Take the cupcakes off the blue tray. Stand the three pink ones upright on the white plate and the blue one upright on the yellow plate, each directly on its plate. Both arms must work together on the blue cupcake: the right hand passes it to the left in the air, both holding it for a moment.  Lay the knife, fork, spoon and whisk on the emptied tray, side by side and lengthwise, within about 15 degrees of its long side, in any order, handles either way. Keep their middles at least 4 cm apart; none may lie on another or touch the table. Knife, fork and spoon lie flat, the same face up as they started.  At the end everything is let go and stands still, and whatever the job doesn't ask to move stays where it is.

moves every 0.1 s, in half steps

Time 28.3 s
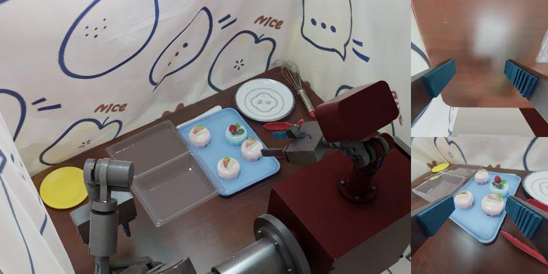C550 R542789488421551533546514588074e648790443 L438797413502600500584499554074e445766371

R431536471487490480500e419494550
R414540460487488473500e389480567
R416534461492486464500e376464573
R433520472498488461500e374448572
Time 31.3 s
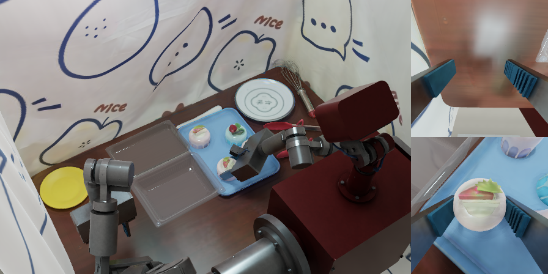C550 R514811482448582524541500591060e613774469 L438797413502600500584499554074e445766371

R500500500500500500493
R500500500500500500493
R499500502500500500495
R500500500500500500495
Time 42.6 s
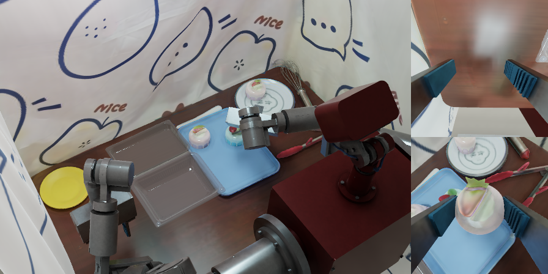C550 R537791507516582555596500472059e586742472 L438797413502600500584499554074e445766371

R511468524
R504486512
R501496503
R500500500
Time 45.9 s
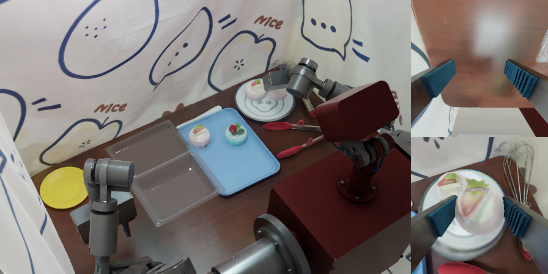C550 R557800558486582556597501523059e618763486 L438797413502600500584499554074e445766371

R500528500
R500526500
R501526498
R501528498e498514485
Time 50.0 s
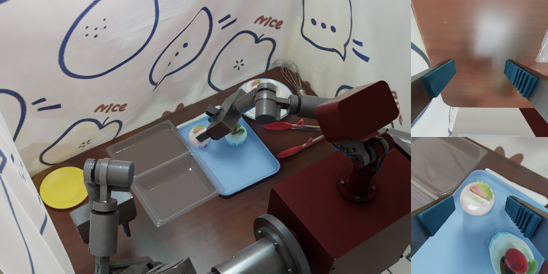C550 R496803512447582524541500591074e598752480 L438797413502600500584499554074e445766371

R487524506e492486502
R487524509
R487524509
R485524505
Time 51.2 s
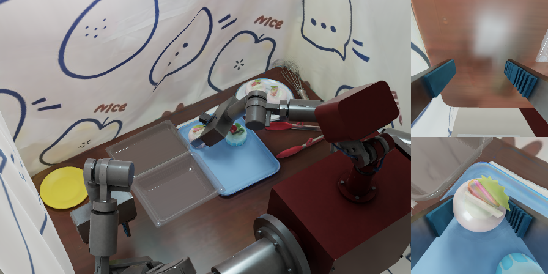C550 R492811513448582523541500591061e594749478 L438797413502600500584499554074e445766371

R500500500500500500493
R500500500500500500493
R500500500500500500493
R500500500500500500495
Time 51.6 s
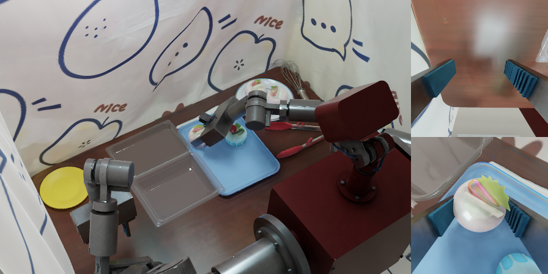C550 R492811513448582523541500591060e594748478 L438797413502600500584499554074e445766371

R500500500500500500506
R503480502
R505460503
R523442517
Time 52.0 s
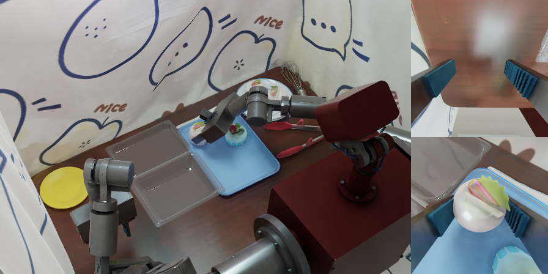C550 R493806514448582523541500591060e595747480 L438797413502600500584499554074e445766371

R540432527
R548432537
R545434533
R536450525
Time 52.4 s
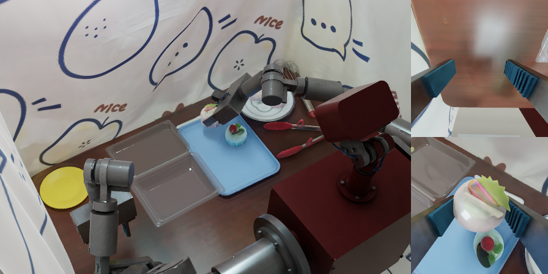C550 R501794519448582523541500591060e602744488 L438797413502600500584499554074e445766371

R524466518
R512484507
R503496502
hold
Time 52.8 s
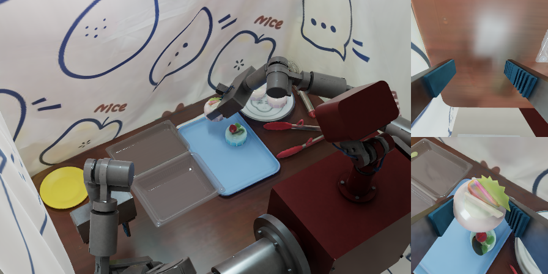C550 R504789521447582523541500591060e604745490 L438797413502600500584499554074e445766371

hold
R507504507500504500500e504506500
R529520525498516499500e513522499
R560538547498532499500e525542494
R587550564498546499500e535556489
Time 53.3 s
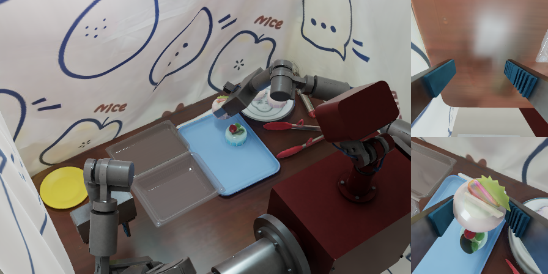C550 R510792527451582529552501585060e607749489 L438797413502600500584499554074e445766371

R607554574499554497500e540560485
R616552575501556498500e542560482
R615544565502554501500e541554481
R600534551502544501500e535542482
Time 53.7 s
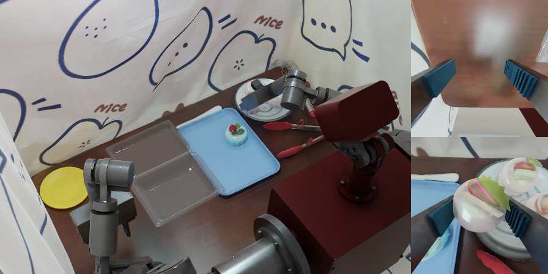C550 R536804543469582547584501555060e616761486 L438797413502600500584499554074e445766371

R565520532503526499500e521526489
R526506512501510498500e508510495
R503500502
hold
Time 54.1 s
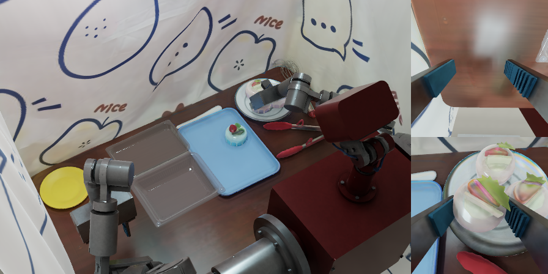C550 R542806546473582550588499547060e618764484 L438797413502600500584499554074e445766371

hold
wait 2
R500512500
R502524501
R500524500
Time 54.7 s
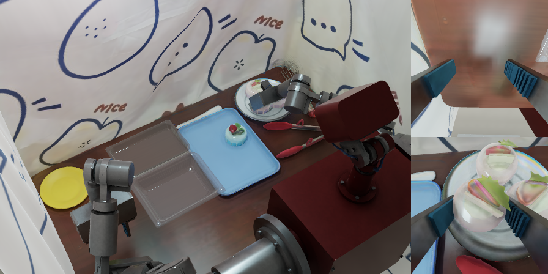C550 R542808547473582550588500548060e619765484 L438797413502600500584499554074e445766371

R500512500500500500515
R500502500500500500515
R500500500500500500506
hold
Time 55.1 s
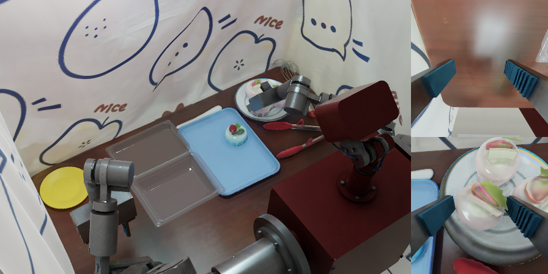C550 R542809547473582550588500548074e619765484 L438797413502600500584499554074e445766371

hold
hold
R506478487
R513458475
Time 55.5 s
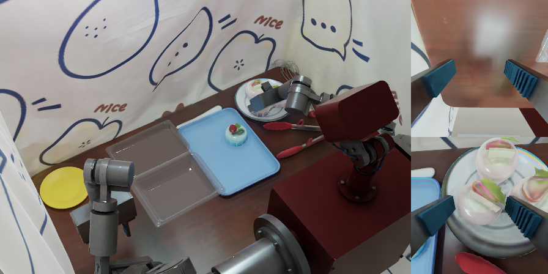C550 R543806544473582550588500548074e619765484 L438797413502600500584499554074e445766371

R506434471
R498414473
R493424481
R494448487e475488498
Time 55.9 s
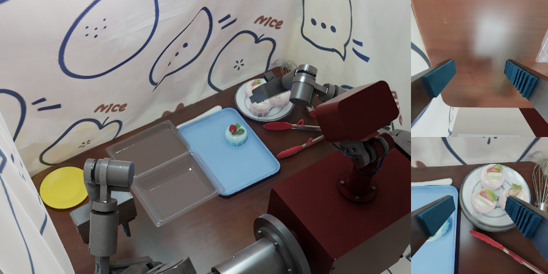C550 R543791540473582551588499548074e616762486 L438797413502600500584499554074e445766371

R497474493e484498495
R498492496
hold
hold
R480508471500482500500e508508495
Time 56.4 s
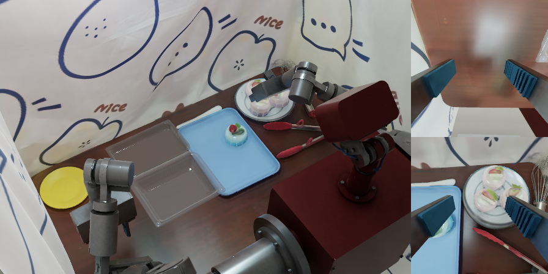C550 R542789538472582550587500550074e615762485 L438797413502600500584499554074e445766371

R441522399500440500500e521524489
R422534335500412500500e531534484
R444528353499428502500e526528485
R479512432497470501500e511512493
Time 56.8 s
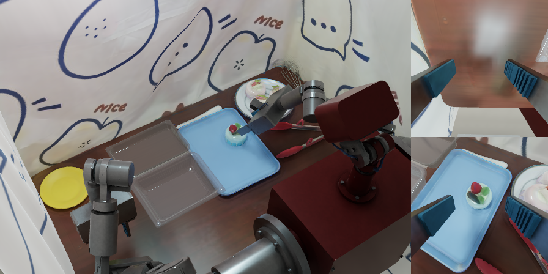C550 R529794511451582530553500585074e619767482 L438797413502600500584499554074e445766371

R498502489
hold
hold
hold
R495510504
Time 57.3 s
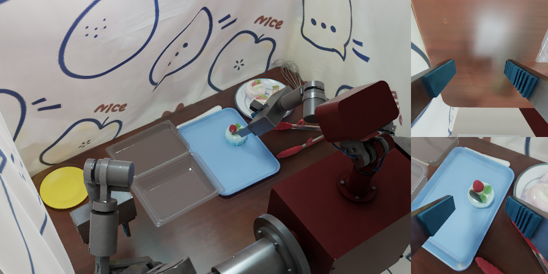C550 R529795511451582530553501585074e619767482 L438797413502600500584499554074e445766371

R490520508
R487524509
R490520505
R491520506
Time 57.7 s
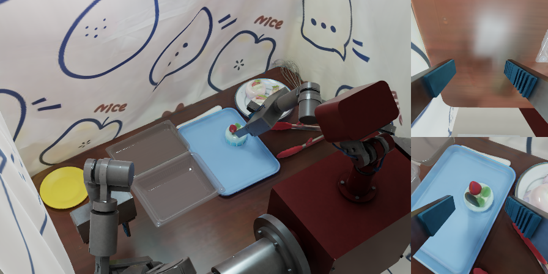C550 R527798513451582530553501585074e619767482 L438797413502600500584499554074e445766371

R489522507e506494509
R487524509e505492510
R489524510
R487524509
